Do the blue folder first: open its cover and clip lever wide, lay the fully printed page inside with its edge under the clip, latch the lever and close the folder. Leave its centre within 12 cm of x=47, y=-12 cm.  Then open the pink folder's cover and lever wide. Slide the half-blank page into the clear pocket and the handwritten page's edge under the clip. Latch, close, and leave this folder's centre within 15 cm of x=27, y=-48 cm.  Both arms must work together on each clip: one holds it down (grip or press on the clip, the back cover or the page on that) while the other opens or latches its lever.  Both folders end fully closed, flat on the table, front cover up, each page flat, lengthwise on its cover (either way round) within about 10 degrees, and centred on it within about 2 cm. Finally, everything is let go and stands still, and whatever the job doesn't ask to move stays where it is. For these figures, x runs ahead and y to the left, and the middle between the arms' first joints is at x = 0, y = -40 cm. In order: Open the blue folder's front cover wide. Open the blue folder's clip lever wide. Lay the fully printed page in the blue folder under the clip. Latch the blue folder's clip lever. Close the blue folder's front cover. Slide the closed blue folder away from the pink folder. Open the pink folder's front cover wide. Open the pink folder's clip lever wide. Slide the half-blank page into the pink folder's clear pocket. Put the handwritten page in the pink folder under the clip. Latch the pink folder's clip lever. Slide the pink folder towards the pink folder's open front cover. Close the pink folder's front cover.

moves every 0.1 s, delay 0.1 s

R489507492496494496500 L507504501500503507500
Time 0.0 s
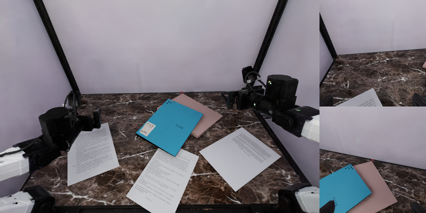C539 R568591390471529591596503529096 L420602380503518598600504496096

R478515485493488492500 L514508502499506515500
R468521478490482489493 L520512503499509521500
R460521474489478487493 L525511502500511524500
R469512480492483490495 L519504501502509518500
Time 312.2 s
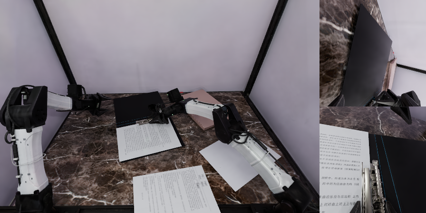C539 R477656417410544496485477596031 L421641437565547559534412533070

R502503498
R502503498499500499484
R501503498499500499484
R501503497498500500489
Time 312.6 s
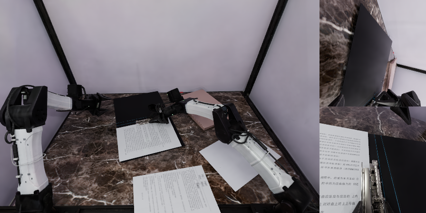C539 R477656417410544497485476596023 L421641437565547559534412533070

R501503497498500500495
R501503497498500500495
R501503497498500499495
R501503497498500499479
R501503497
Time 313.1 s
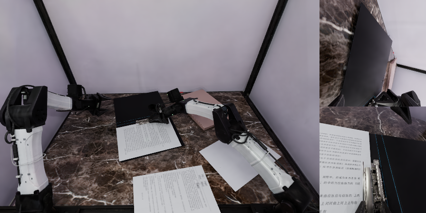C539 R477656417410544497485476596021 L421641437565547559534412533070

R501502498
R501502498
R501502498
R501499495499499500490
R502496493499498500490
R503493490499496500490
R504490488499496499490
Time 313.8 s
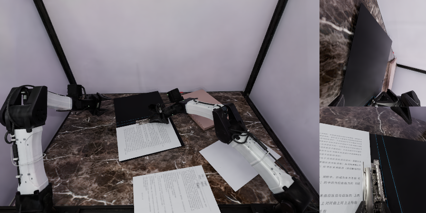C539 R477656417410544496484476596021 L421641437565547559534412533070

R504487486498495499490
R505484484499494499490
R504481483499494500490
R504478483499493500490
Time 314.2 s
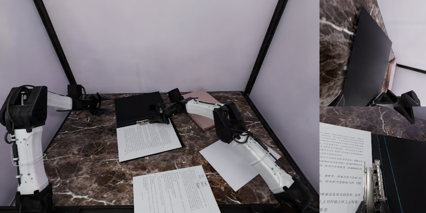C539 R478656415411545494482477596020 L421641437565547559534412533070

R503475483500493501490
R502472484500493502490
R501472487501494502490
R500472489501495503490
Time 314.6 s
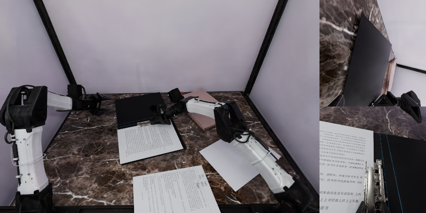C539 R480656412412547491479479595020 L421641437565547559534412533070

R498471491501496503490
R498471492501496504490
R497471493501497504490
R497471494501497504490
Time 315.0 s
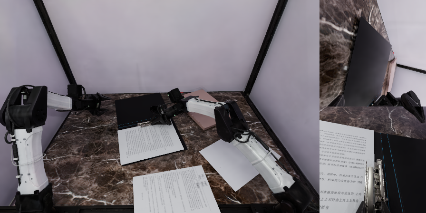C539 R480656411413548489477480595019 L421641437565547559534412533070

R496472495502497504490
R496473498502498505490
R495474500504498506490
R495475502504498506490
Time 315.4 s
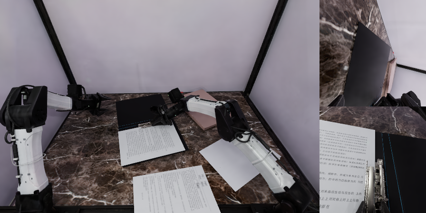C539 R481655409414549487476483596019 L421641437565547559534412533070

R494475504505498506490
R493477505505499506490
R493477505505499506490
R494478505505499506490
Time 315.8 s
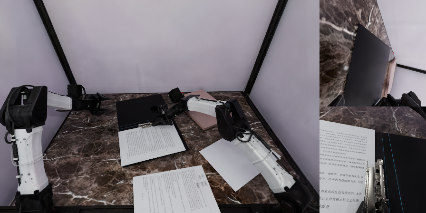C539 R482655409414549487476484596019 L421641437565547559534412533070

R494481505504499506490
R495486504504499504490
R497493503502500503490
R499498502
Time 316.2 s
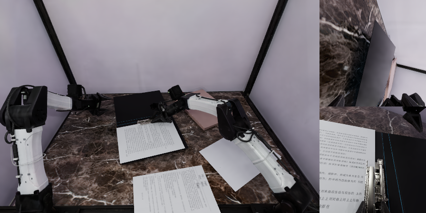C539 R480649410412546488476479595019 L421641437565547559534412533070

R500502500
R501505499
R501506499
R502506498
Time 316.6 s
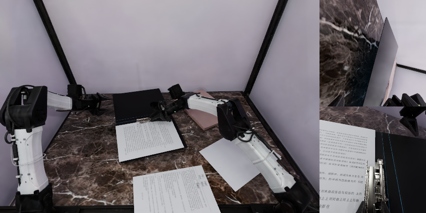C539 R480648411411544488476477594019 L421641437565547559534412533070

R502506498
R502506498
R501505499
R501503500
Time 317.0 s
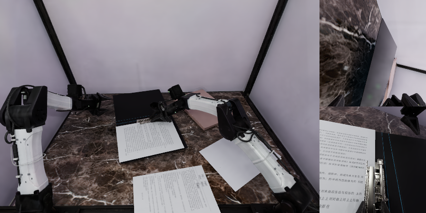C539 R480649410411545488476478595019 L421641437565547559534412533070

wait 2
L509507504500503500500
L517515508500505500500
L523521512500507500500
L528534511498508500500
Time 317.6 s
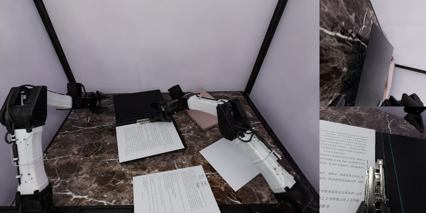C539 R480649410411545488476478595019 L421638440566545561534411530070

L532541509495507500500
L532537509495506500500
L530527512497504500496
L527522515497502500500
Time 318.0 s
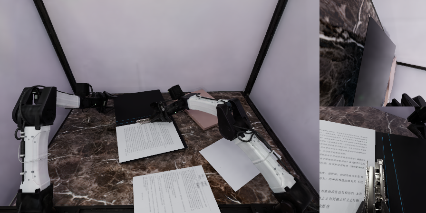C539 R480649410411545488476478595019 L429643444569545557536411528069

R500505500 L519524509495501500500
R499509499 L513526503494500500500
R497513496 L510520495502502500493
R496517496 L509515490511503500493
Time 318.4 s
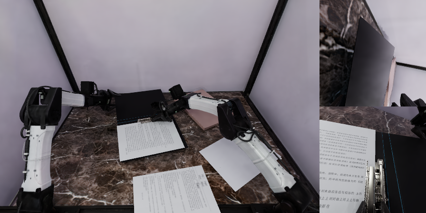C539 R481649411411545489477478595019 L432643448569545557536411527065

R496521495 L509510487518505500489
R496523496 L509503484523506500493
R496522496 L510489487528508501488
R496520496 L510480488532511502492
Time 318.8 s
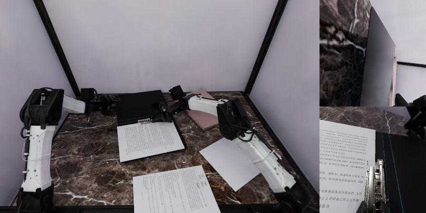C539 R481650411411545489478478595019 L433648444569539561536408517052

R496520496500498499507 L509476487532514503485
R496520495 L508476485532517504489
R496520495499498499514 L506484486523513504493
R496520495499498499511 L507490487516511503500
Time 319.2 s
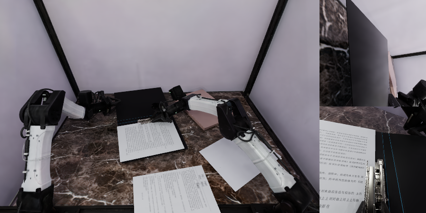C539 R481650412411544490478477595021 L434642443575524562538408491036

R497519495499499499508 L506497489510507502500
R498520496 L503500492506505501500
R500520497498500498500 L503503492504503501500
R502517498497500497500 L503504492503503501500
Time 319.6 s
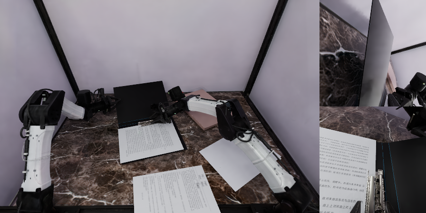C539 R479652411411544489476476594030 L435640442578520560538410480036

R503500499498500498500 L502504494502502501500
R502481500 L501503496
R502466500499501498516 L501501498
R502453501500501499516
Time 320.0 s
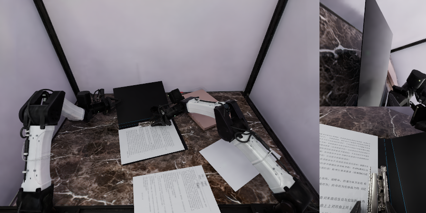C539 R480655410411545487475479595033 L435640440579519559538410477036

R515450501498502499517
R529450500495503498507
R529455499495502498500
R538455501494503499500
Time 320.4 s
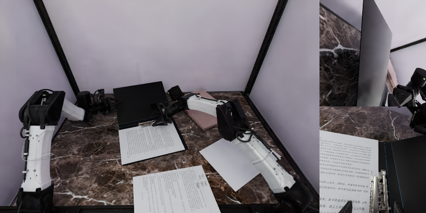C539 R481650409413546485475483595052 L435640440579519559538411477036

R546459503493503499500
R549465500491504499500
R552464498490503499507 L500498497504503501495
R553464495490503499508 L501496493508507502495
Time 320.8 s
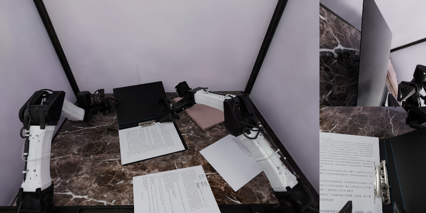C539 R492645410413547484478491597053 L435640440579519559538411477035

R549463494491502499505 L502494490511509503500
R536467492493501499500 L504492487516513504495
R522470493496501500500 L503491485519515505495
R511473492 L503490484521516506492
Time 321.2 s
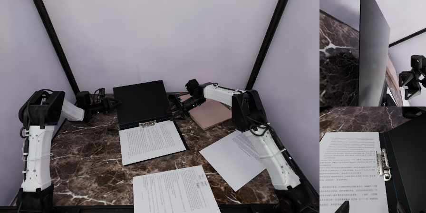C539 R505643410414548483480500598059 L437638437583515553538414465029

R506472493 L503492483522517506495
R505472494 L504493483521517507493
R505471495 L504494483521516508500
R504472497 L504495483519515510493
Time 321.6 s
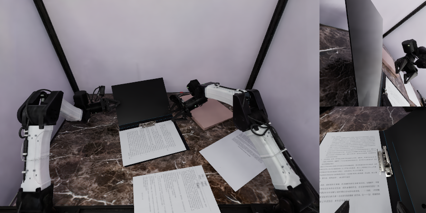C539 R506642409414548482481502598059 L437635433590510543535425444020

R503479498 L504494483518514511500
R502489499 L504492482516514511494
L504489481517513512500
R501508500 L504489482516513512495
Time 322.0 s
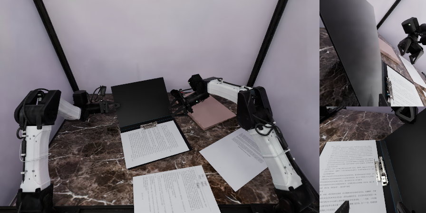C539 R506634408413546483480499598059 L438635427594512533533440428013

R501508501 L503492482515513511500
R501507501 L503496487510510508500
R501507502 L502499486508510507500
R500507502 L502499486506509507500
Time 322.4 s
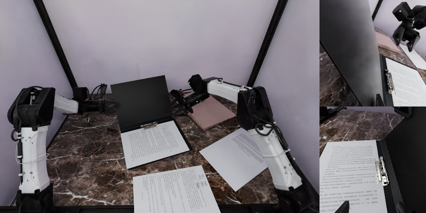C539 R506634408413546482480500598059 L439632424595517526531456416008

R500507501 L502498486506509507500
R500507501 L502498486507508507492
R500507501 L502500485507508507492
R500506501 L500503487508507508495
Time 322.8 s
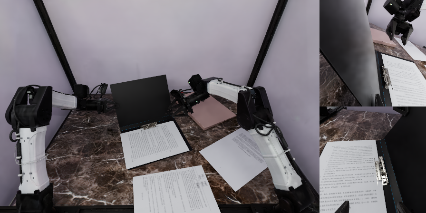C539 R506634408413546482480500598059 L440628420597519518524464410004

R500506501 L498514493507504510500
R500506501 L498517495502502508500
R500506501 L498518497499500506500
R500505501 L498519498495499505500
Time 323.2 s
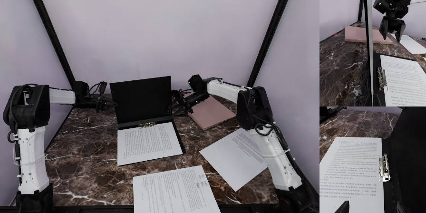C539 R506634408413547482480500598059 L440626418597520515520476405001

R500503501 L498519499494498505500
L498519499493498505500
L498519499493497505500
L498518500492498504500
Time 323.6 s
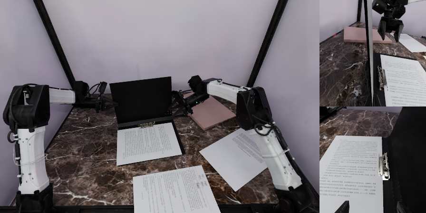C539 R506635408413547482480500598059 L440625418597521515519479404001

L498518500492497503500
L498518500492497503500
L498517500493497503500
L498517500493497503500
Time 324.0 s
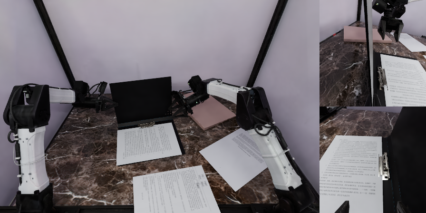C539 R506636408413547482480500598059 L440625418597521514519478404001

R515498498 L498517500493497503500
R530497496 L498517500493497503500
R543495494 L498517500493497503500
R546485489502501498500 L498517500493497503500
R541473482504501495500 L498517500493497503500
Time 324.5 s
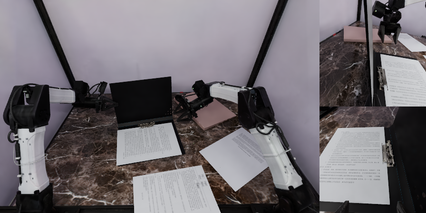C539 R515643407415548481482506598059 L440625418597521514519478404001

R525467469506503491507 L500510492501499504500
R513468463508505486507 L501503484509501506500
R506475458509509485509 L503500476516502507500
R501481462510513485505 L504498472522502508500
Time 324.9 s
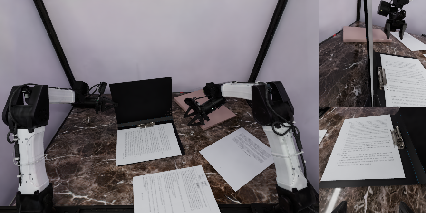C539 R526641397419556484487510599067 L440625416597522515518483403001

R500487464510517487508 L506499471525501508500
R501489469510520489505 L508500472527500508500
R499487486510517493500 L507501481521500506500
R499487488511519496505 L507503483520499505500
